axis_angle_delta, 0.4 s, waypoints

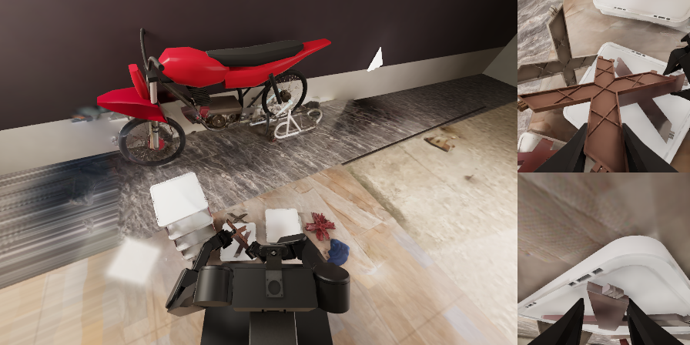R 337 90 30, 34 27 -90, -75 66 -8, 41. L 373 218 185, 55 -39 -74, -79 -54 -30, 32. Camera -123 65 1420, 64 -2 -77, -1 -100 2

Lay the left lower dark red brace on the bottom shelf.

right position: 0.0 -0.7 -0.6; rotation: -0.88 0.05 -0.46 1.5; gripper: 4.2
left position: 4.0 -2.0 -5.0; rotation: -0.88 0.37 0.30 19.2; gripper: 0.0
